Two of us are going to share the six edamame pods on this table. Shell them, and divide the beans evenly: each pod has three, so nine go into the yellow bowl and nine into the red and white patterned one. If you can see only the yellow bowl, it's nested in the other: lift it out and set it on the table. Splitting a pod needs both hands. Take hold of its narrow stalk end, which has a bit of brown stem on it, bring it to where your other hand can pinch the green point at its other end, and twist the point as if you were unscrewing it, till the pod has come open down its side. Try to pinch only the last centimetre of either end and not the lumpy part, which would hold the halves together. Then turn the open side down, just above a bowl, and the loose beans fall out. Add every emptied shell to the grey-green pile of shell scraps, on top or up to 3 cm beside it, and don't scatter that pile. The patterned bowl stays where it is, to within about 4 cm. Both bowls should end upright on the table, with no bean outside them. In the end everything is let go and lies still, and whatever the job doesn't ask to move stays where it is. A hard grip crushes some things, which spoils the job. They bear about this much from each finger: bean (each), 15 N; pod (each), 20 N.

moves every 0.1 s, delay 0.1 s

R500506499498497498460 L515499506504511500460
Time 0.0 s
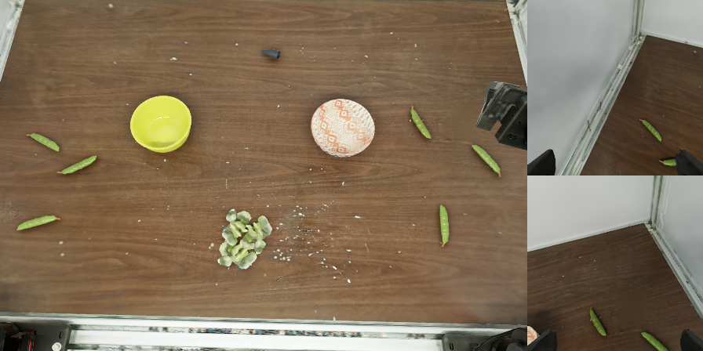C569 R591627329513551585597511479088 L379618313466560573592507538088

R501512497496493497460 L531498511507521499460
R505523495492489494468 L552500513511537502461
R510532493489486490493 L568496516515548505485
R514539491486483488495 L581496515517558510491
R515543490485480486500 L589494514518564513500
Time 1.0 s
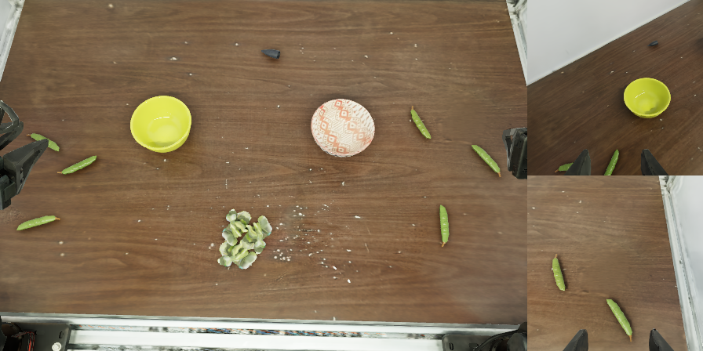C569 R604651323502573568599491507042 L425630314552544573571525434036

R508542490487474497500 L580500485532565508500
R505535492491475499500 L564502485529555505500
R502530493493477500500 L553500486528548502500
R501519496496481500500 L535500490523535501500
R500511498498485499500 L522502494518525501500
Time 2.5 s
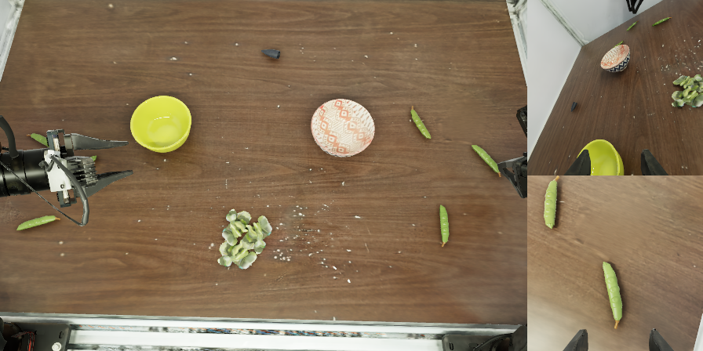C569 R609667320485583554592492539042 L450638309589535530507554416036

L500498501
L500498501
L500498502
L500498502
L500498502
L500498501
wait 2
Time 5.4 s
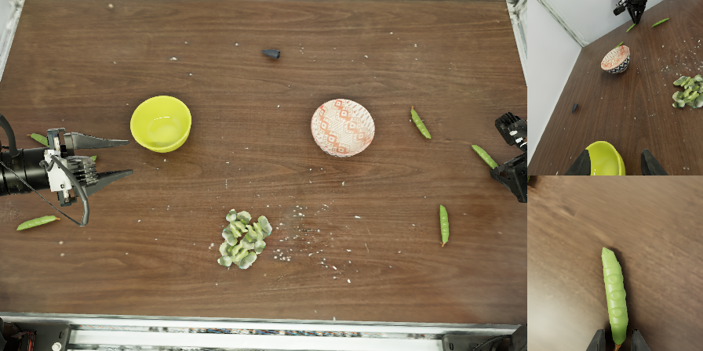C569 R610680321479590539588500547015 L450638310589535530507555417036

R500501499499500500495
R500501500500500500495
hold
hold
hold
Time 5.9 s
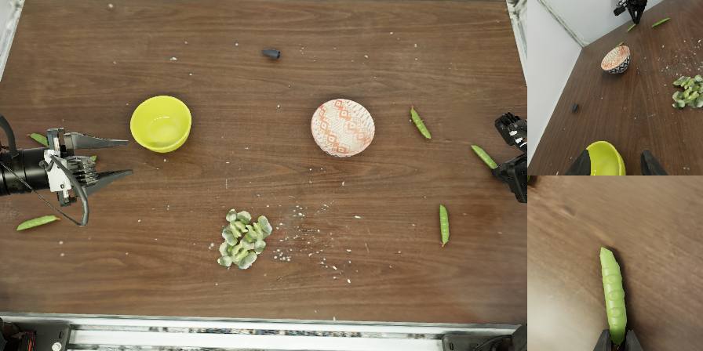C569 R610680321479590539588500547009 L450637309589535530507555417036

hold
R499489500503500498500 L506494504502502499500
R498478501507499497500 L512487508503504498500
R487460502513495497500 L529488517501508498500
R477445502517492497500 L541496525498511499500
R454442504517484500500 L554508532495514499500
R436447505515477502500 L559515535495514499500
R422461505508472506500 L562517536496513497500
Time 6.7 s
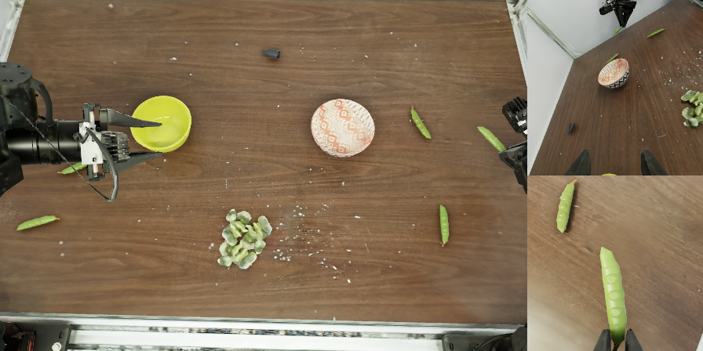C569 R601663324479582554582485555009 L467637318592536516495552415036

R417468507504470507500 L563517535498513496500
R416470512502469508500 L563517534500512495500
R414475512500469508500 L563518533501512494500
R414485510496470508500 L563520532502511493500
R413490508494471508500 L563522530503511492500
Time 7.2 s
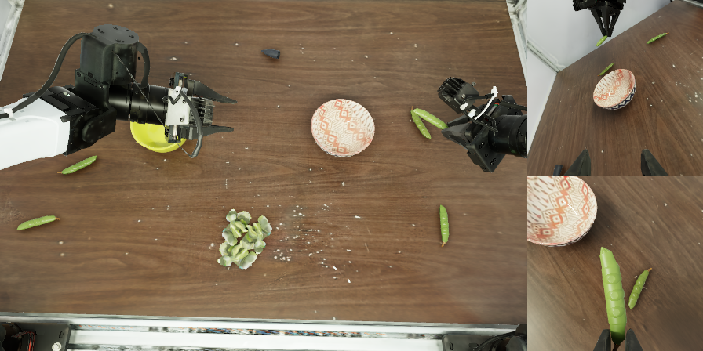C569 R570654331455578543556486582009 L493645332594534502484551415036

R418496507493474508500 L559523526504511492500
R424501506492476507500 L555523522504510492500
R441510502490481506500 L545521515503509493500
R455516500489486505500 L538520510503508493500
R474516497491491504500 L525517503501507495500
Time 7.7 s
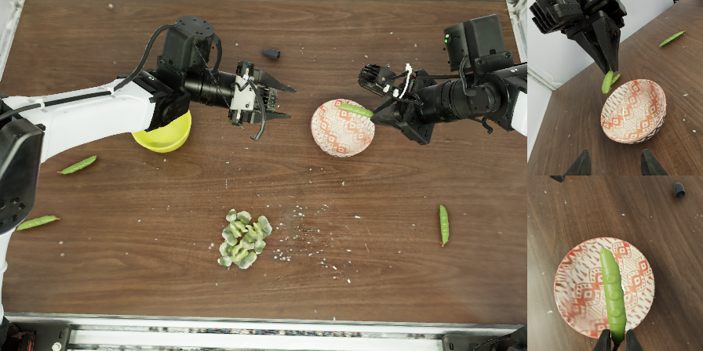C569 R545658337442579522532497595009 L514654341596528494479556420036

R485512495493494503500 L517515500500505496500
R490502495496496503500 L508510497499504497500
R491494496498497503500 L504506498500503497500
R491490496499497504500 L502505498500503498500
R491491495499497504500 L501506498500502498500
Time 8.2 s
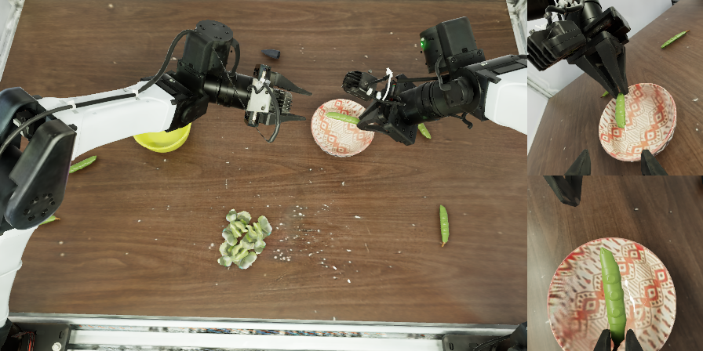C569 R543663337443580516529502596009 L518656342596526492478556420036

R491492495499497504500 L501507498500502498500
R491492495499497504500 L501508498
R492493496499497503500 L500509498
R494494497499498502500 L500508498
R497496498 L499504498
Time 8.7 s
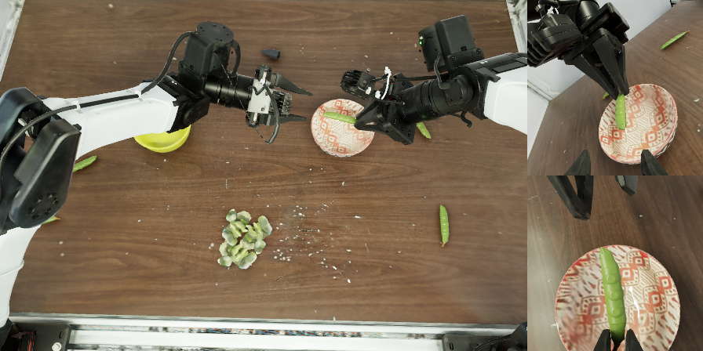C569 R541662337440579514527503596009 L519658341596525490477557421036

hold
hold
hold
hold
L499502499
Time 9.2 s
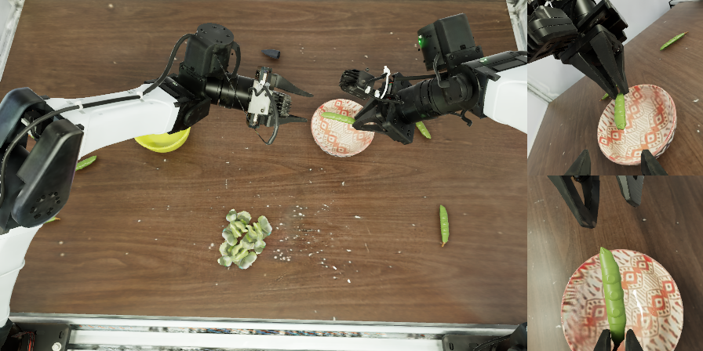C569 R541661336439578513527504596009 L519657341597524490478557421036

hold
hold
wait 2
L503499499507502500495
L506499498514504499495
L512501496527508497495
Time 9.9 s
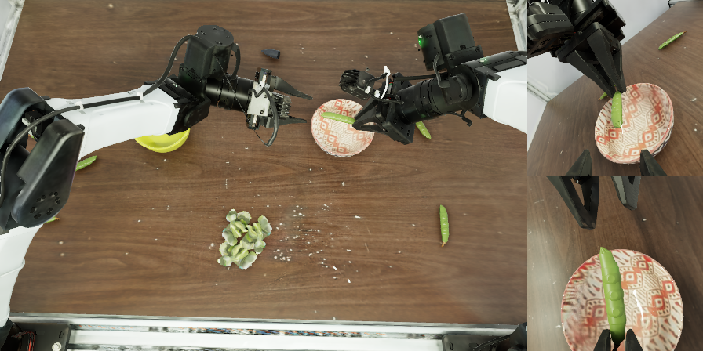C569 R541661336439578513527504596009 L519658341596524490477559423032

L517502495537512496495
L520502497548514494495
L519504498555515493495
L514505499554514493495
L510504501551513494495
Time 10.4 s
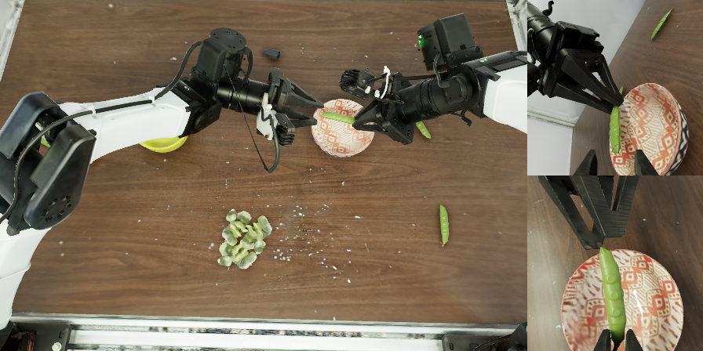C569 R541661336439578513527504596009 L524658339596523487474589463024

L508502502541510494495
L506500502533508495500
L505501501521505497500
L504501501514504498500
L504501501509502499500
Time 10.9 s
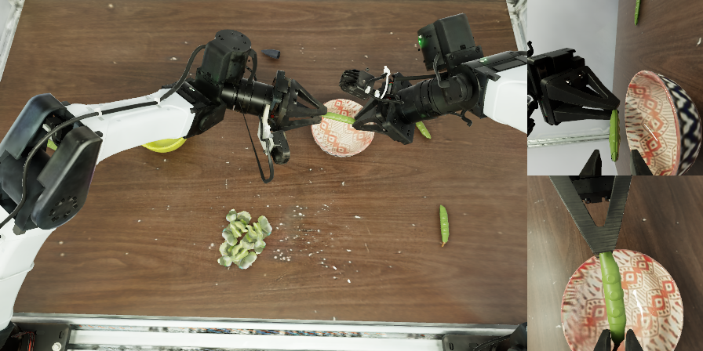C569 R541661336439578513527504596009 L525659339597522486477597497020

L504501502506502499500
L504501502504501499500
L504501502504501500500
L503501501
L502501500
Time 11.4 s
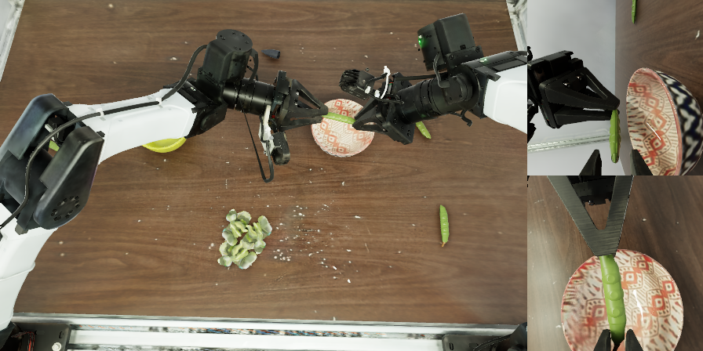C569 R541661336439578513527504596009 L526658339597521486479598503020

hold
L500502500
L500502500
L500502501
hold
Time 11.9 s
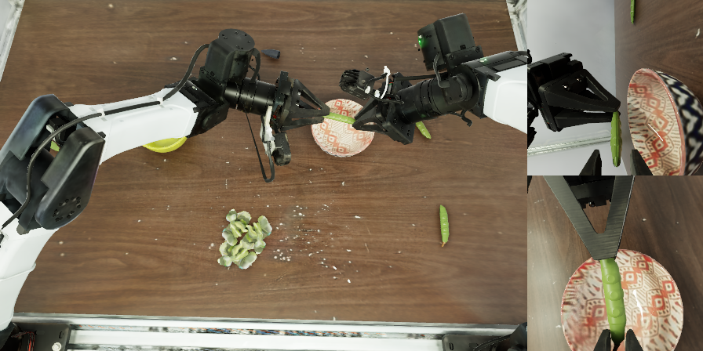C569 R541661336439578513527504596009 L526659339596522486478598503020

hold
hold
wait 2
L500500501497499500495
L500500501494499500495
L500500501494499500495
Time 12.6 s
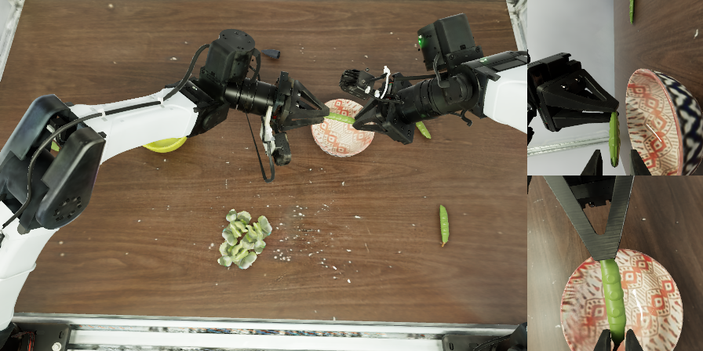C569 R541661336440579513527504596009 L526659339596522486478597502016

L500500501495499500495
L500499500497499500495
L500498500498499500495
L500498500498500500495
hold
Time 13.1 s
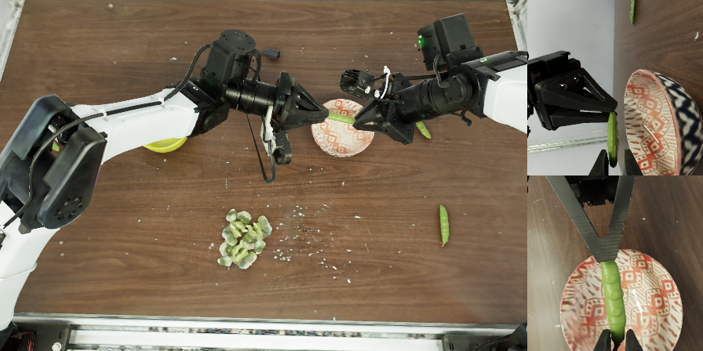C569 R541661336440579514527504596009 L527660339596522485477597500006

hold
hold
L500499500489497501500
L500500501480495502508
L499500500463492504500
